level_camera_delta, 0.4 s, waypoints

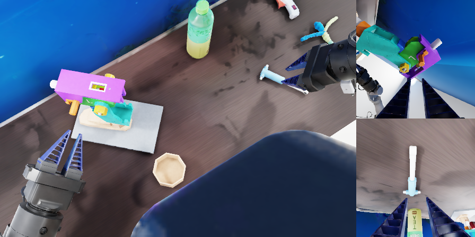R 284 816 365, -40 90 17, -38 0 -92, 37. L -213 674 168, 33 -15 93, -72 -68 15, 23. Camera 878, 0 96 29, 100 0 0

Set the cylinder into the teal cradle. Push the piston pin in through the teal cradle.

R505526507501510501499 L500500500500500500501
